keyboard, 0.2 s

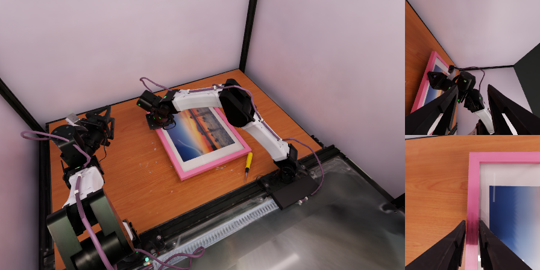R -207 714 679, -33 83 45, 88 10 46, 20. L -306 499 516, 22 0 98, 10 -100 -2, 48. Camera 782, 0 76 65, 100 0 0

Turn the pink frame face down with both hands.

R> x20 L> x1
